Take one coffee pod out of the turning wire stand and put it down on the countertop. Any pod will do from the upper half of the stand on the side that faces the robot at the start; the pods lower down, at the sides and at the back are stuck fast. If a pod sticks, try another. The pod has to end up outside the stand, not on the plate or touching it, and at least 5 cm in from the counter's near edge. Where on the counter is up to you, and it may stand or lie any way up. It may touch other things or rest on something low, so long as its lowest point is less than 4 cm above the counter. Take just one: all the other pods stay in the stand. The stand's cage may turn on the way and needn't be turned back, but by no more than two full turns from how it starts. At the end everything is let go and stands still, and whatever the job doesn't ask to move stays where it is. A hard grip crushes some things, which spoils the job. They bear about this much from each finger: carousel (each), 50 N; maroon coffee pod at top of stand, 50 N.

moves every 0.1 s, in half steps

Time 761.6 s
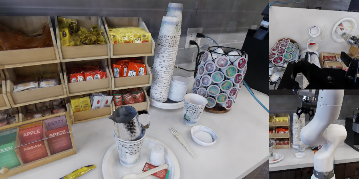C529 R581522351477597512415486449089e654441239

R513510520504504499477
R528518543506506500477
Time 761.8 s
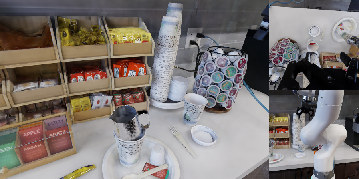C529 R582523352477597512415486449081e653441239

R550534575511510497479
R568546601516514496490
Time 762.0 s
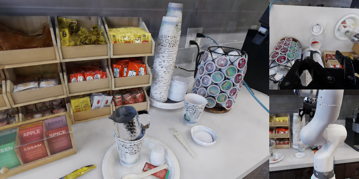C529 R585524356477596515413487452066e653441241

R577554616518514494500
R580556621518514494500
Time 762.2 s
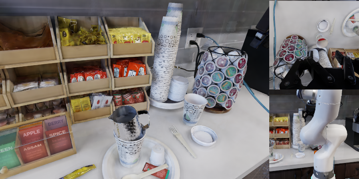C529 R590528365479596520411490456066e651441244

R578554620518514494500
R577552622520514495500
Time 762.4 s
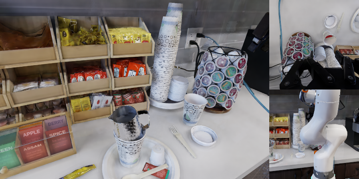C529 R596533373481595525409492459066e649441249

R574550617520512495500
R571546614518512494500
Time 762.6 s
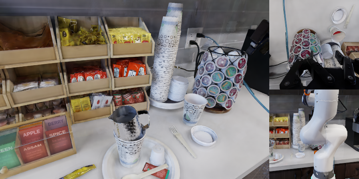C529 R602537381483594531407495463066e647441253

R561538599516508494500
R549528588514506495500
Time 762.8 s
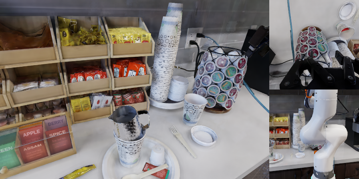C529 R606540387484593534406497466066e646441258

R534516567510504494500
R524508550507502496500
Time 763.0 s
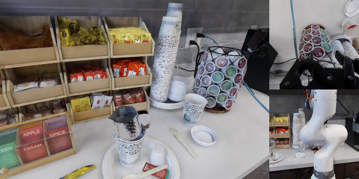C529 R608542391486592536405498467066e645441261

R514500535505500497500
R510494523
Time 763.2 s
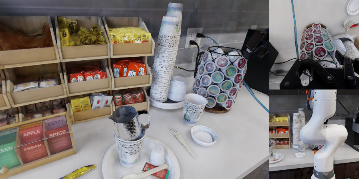C529 R609543392486592537405498468066e644442262

R507492519
R508492517
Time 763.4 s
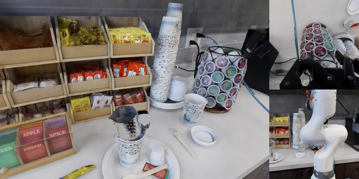C529 R609543393486592537405498468066e644442263

R509492515
R509494515
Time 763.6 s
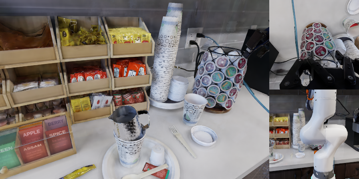C529 R609542393486592537405499468066e644442263

R507496512
R504498509
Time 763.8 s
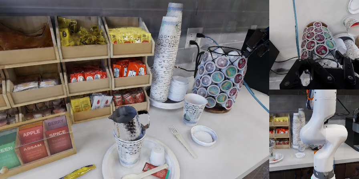C529 R610542394486592538405499468066e644442263

R503500505
hold
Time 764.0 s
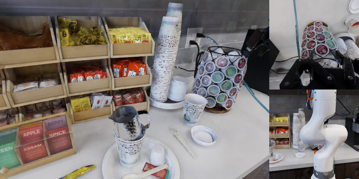C529 R610542395486591538405499467066e644442263

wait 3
R497510503
R495520509
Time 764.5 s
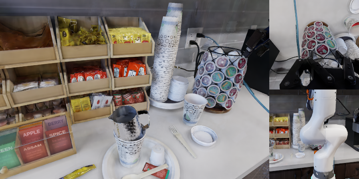C529 R610542395487591538406500467066e644442264

R494532513
R492542516
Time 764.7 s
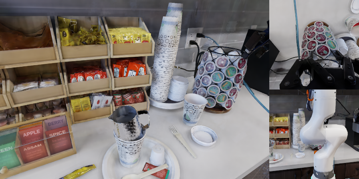C529 R610544396487591538406500467066e643442265

R489542518
R489538518
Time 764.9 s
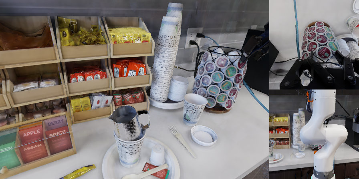C529 R610548397488592538406501467066e642443268

R487530517
R486524515
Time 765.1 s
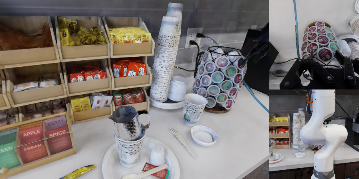C529 R610550398488592538406501467066e641443270

R487518511
R486514507
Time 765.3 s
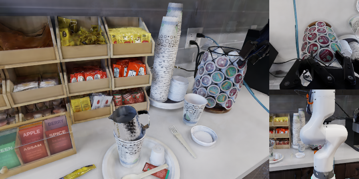C529 R610551399488592538406501467066e641444271

R486510505
R487506503
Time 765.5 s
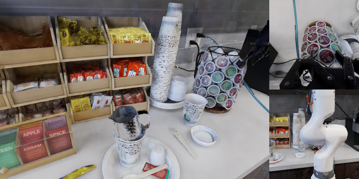C529 R610553400488592538406501467066e641444272

R485502500
R486500498
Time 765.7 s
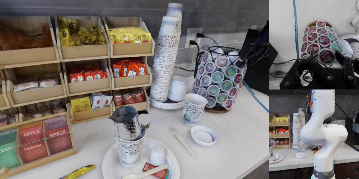C529 R610553400488592538406501467066e640444273

R486500498
R486500498
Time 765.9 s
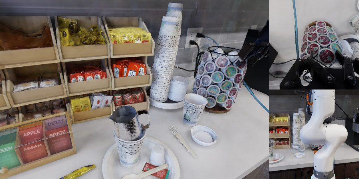C529 R609553400488592538406501467066e640444273

R488500497
R490500497
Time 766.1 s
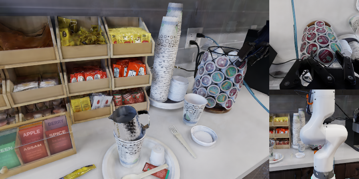C529 R609553400487592538406500467066e640444273

R494500498
hold
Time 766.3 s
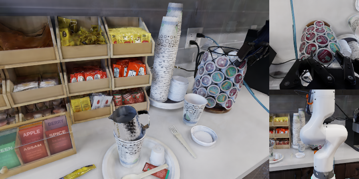C529 R608553400486591538406500467066e640444273

hold
hold
hold
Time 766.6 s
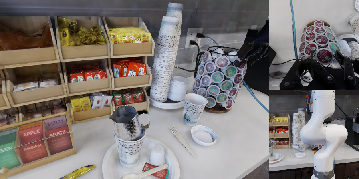C529 R608553400486591538406500467066e640444273

R500500500501500498460
R500500500501500498460
